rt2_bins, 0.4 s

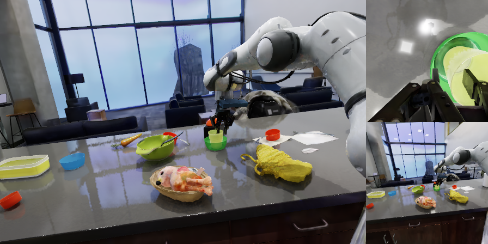R 671 -325 79, 4 12 -99, 40 91 12, 35. Camera 27 492 425, 73 -64 -25, -67 -73 -11

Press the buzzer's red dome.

0 146 111 184 106 99 124 153
